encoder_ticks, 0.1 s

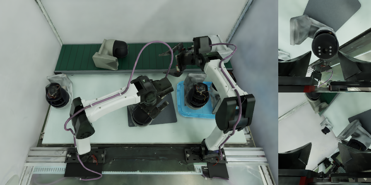R joints 8 97 88 -37 -44 75, 389 -98 276, 39 77 -51, -52 -28 -81, 86. L joints -64 107 106 -77 -14 -16, 187 -4 186, 31 -8 -95, -69 -70 -17, 86. Camera -175 8 951, 51 2 -86, 1 -100 -2
2144,3155,3054,1631,1542,2896,86,1320,3268,3251,1177,1889,1860,86

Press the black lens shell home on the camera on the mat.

2144,3155,3054,1631,1542,2896,87,1321,3277,3266,1166,1890,1866,86
